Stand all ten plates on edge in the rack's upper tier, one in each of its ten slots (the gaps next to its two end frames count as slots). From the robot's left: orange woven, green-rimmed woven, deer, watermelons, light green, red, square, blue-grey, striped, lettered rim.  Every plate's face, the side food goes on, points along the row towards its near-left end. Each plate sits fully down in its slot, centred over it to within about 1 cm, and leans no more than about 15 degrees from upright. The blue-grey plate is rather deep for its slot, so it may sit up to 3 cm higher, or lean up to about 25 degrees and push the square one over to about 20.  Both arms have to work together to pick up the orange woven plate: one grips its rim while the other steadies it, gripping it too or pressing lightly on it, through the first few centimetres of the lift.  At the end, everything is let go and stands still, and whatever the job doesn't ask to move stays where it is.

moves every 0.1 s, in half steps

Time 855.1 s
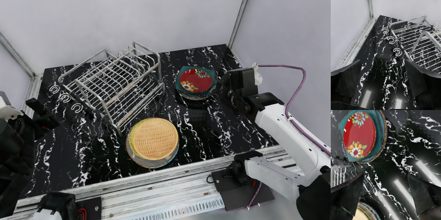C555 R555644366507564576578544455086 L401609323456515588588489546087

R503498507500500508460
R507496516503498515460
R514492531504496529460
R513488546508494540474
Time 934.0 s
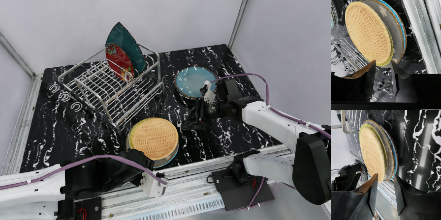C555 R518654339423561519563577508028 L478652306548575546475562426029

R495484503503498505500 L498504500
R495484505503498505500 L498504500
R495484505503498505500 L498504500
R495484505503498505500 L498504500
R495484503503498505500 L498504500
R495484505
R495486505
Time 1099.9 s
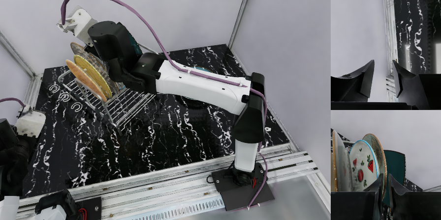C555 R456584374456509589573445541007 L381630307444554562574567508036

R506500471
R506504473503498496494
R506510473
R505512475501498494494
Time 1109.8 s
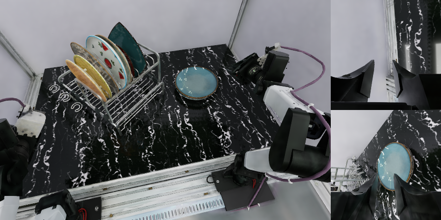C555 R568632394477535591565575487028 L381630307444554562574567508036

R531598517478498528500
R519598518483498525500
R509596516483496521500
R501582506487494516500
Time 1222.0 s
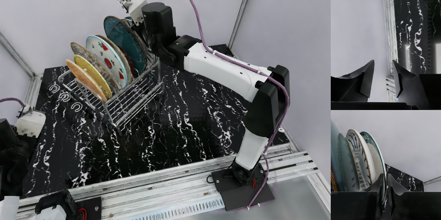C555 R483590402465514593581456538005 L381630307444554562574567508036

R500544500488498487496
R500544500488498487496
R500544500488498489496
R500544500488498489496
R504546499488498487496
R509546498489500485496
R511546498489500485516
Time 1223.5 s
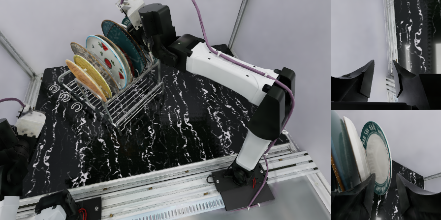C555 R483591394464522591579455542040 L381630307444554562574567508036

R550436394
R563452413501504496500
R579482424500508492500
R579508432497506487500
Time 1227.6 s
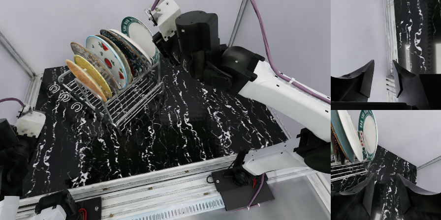C555 R504582368464521591579455541040 L381630307444554562574567508036

R504502499
R487512495506496499478
R471522492512492502478
R447534489519486508483
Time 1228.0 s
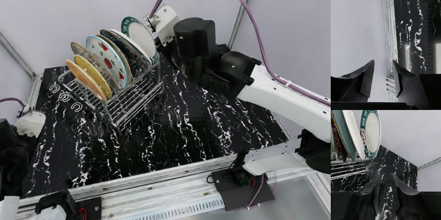C555 R502586367462521590577453543019 L381630307444554562574567508036

R429532490526482513500
R440510494525486517500
R438496502526486522500
R441484508526488524500
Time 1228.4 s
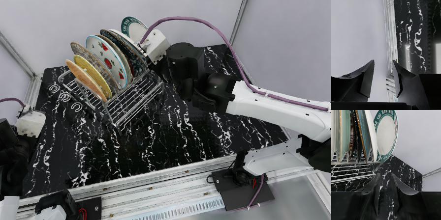C555 R494593366455512589576452545019 L381630307444554562574567508036

R438494512524486521500
R443504509520488514500
R452502515514490509500
R462494517513492509500
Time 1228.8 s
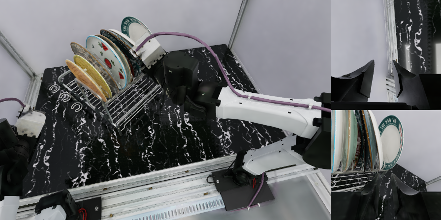C555 R488595367452504588577453544019 L381630307444554562574567508036

R467490520509492508500
R473496521507494506500
R475500521505494503500
R482496519506496501500
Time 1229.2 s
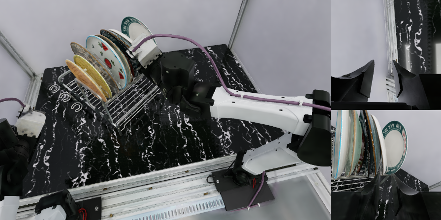C555 R485596369450501587577454545019 L381630307444554562574567508036

R485496522506498501500
R485494522
R485492525
R487492522
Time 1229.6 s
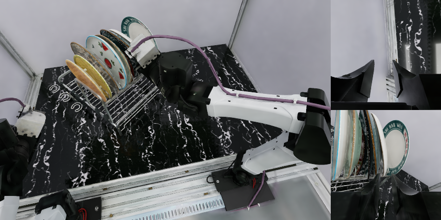C555 R484597371450502587576453545019 L381630307444554562574567508036

R489486516504498503500
R489480512505496505500
R492478511505496505500
R492478511505498505500
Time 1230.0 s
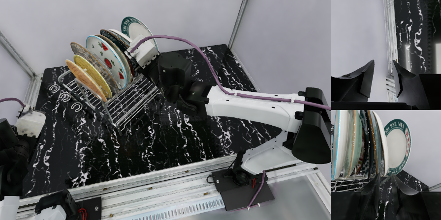C555 R484598371449502586576453545019 L381630307444554562574567508036

R492478511505498505500
R492478511505498505500
R492478511505498505500
R492478511505498505500
R492478511505498505500
R492478511505498505500
R494480509505500505500
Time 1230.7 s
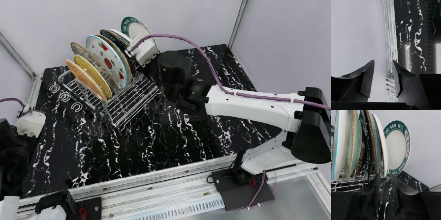C555 R483597372449501586576453545019 L381630307444554562574567508036

R495484505
R498490502
R498494502
R498496502
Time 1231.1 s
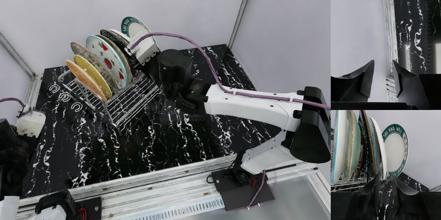C555 R483596372449499586577454545019 L381630307444554562574567508036

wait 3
R502504502
R504510503500500502500
R503514505
R505522505499502504500
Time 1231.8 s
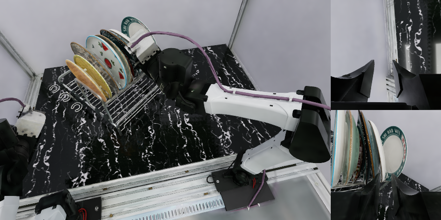C555 R483594373449497586578455544019 L381630307444554562574567508036

R507532506
R505538505
R507546506496502499500
R507548506496502501500
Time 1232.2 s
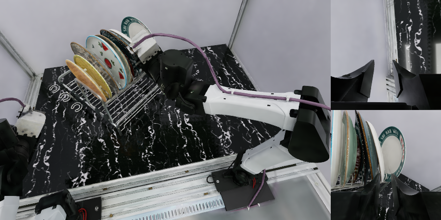C555 R483595374450495587579456543019 L381630307444554562574567508036

R507546504
R507546504493502503500
R507544506493502503500
R505544505493500503500
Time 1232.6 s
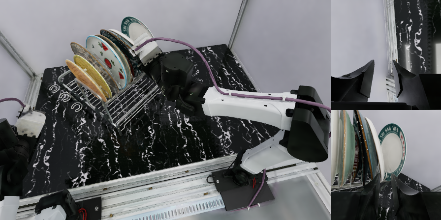C555 R484597375451494587580457542019 L381630307444554562574567508036

R507548506493500503500
R505548505493500503500
R505546503493500505500
R503544507493500505500
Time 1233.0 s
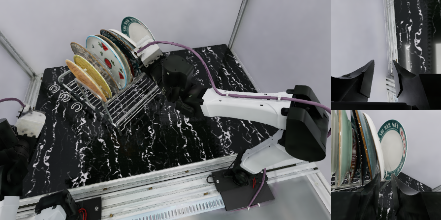C555 R485600376452494587581458541019 L381630307444554562574567508036

R502544509493500505500
R500542508493500503500
R498538508494500501500
R496534509494500501500
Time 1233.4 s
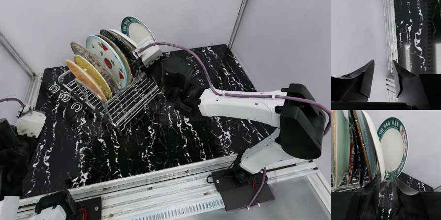C555 R484602378453493588582459541019 L381630307444554562574567508036

R496530509494500501500
R495526513494498501500
R493520513496498501500
R491512513
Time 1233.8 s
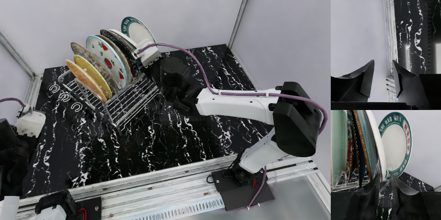C555 R484605380453495588581458541019 L381630307444554562574567508036

R490506510497498505500
R490500508497498505500
R495496505497498505500
R497498504497500505500
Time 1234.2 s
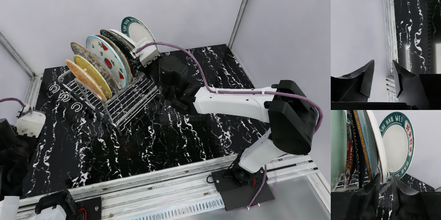C555 R483605382452495588581458541019 L381630307444554562574567508036

R498502502497500505500
R498504500495500505500
R498506500495500505500
R498504498497500505500
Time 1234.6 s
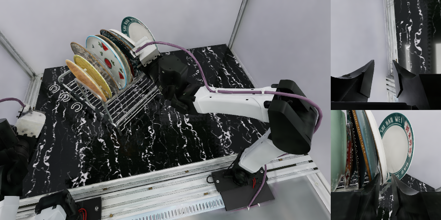C555 R483605382452495588581459542019 L381630307444554562574567508036

R500504500
R500504498
R500506498
R500506498
R500506498
R500506498
R500506498
R500506498
R500506500
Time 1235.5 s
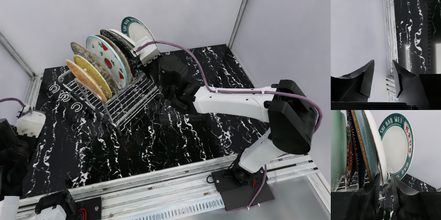C555 R482605382452494588582460542019 L381630307444554562574567508036

R500506500
R500506500
R500506500
R502506500
R500506500
R500504500
R502506500
R500504500
R500504500
R500504500
R504504503496500501500
R505502505491500504500
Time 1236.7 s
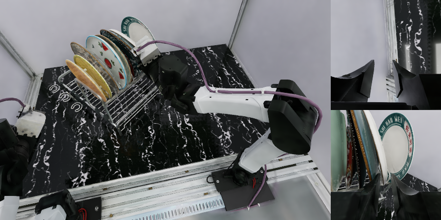C555 R482605382452495588582462542019 L381630307444554562574567508036

R506502509486500507500
R510500512484500509500
R509494514481498512500
R511492515479498514500
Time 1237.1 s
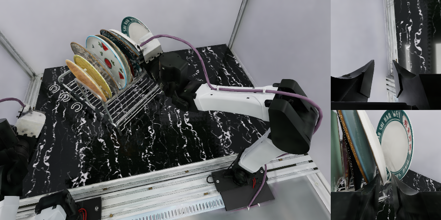C555 R483606384453499588584469545019 L381630307444554562574567508036

R510490510483498511500
R513488509483500513500
R513486507483498515500
R511484504485498513500
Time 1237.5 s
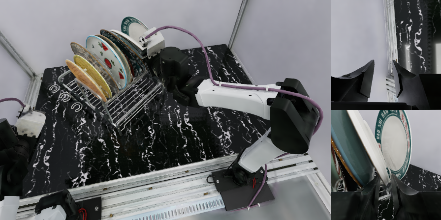C555 R484607386453504588586478547019 L381630307444554562574567508036

R515482507485500513500
R517480506485500515500
R519478506482500517500
R521478508482500517500
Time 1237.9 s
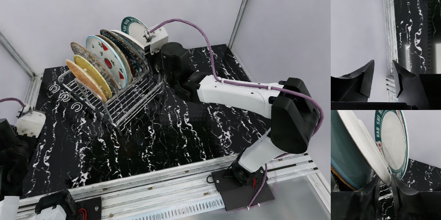C555 R484608387452508587586488549019 L381630307444554562574567508036

R521476506485500515500
R523474507487502514500
R522476504492504511500
R522476502496504507500
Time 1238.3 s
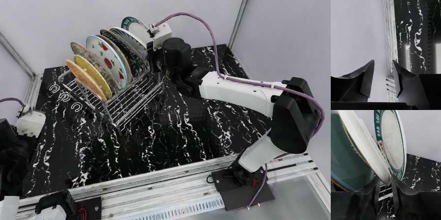C555 R485608388450512586586496551019 L381630307444554562574567508036

R520476500499504504500
R520476500
R520476500
R520476500
R520476500
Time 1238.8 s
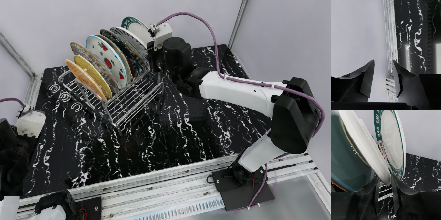C555 R485608388450512586586497551019 L381630307444554562574567508036

R520476500
R520476500
R516476501504506503500
R511476504505506503500
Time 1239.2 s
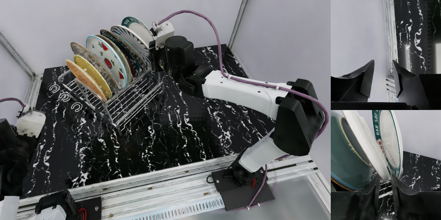C555 R486607388450513586586497551019 L381630307444554562574567508036

R507480504505504503500
R505484503505504503500
R505484503505504503500
R505484503505504503500
R505484503504504501500
R505484503505504503500
R505484503504504503500
R505484503504504503500
R505484503505504503500
R504484503505504503500
R505484503504504501500
R505484503504504501500
R505484503504504501500
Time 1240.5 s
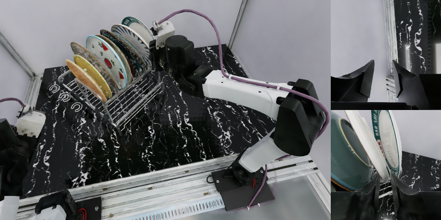C555 R487607388450513586586497550019 L381630307444554562574567508036

R504484503505504503500
R504486503505504503500
R502486502
R502488502
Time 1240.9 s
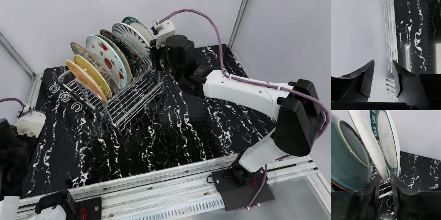C555 R487606388451513586587497549019 L381630307444554562574567508036

R500488502
R500488502
R500482502510500502500
R499478504516500501500
R497472504522500500500
R497468504525500497500
